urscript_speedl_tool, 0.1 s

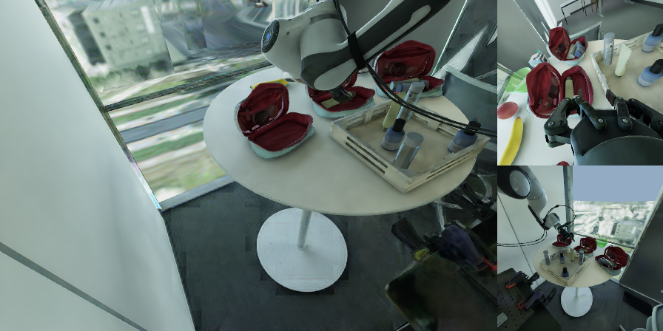R 270 381 699, 70 61 38, 25 28 -93, 60. Camera 500, -5 70 71, 100 8 0

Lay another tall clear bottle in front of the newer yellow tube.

speedl(in_tool([0.009, 0.109, -0.037, -0.18, 0.14, -0.05]), a=5)
rq_move(82)
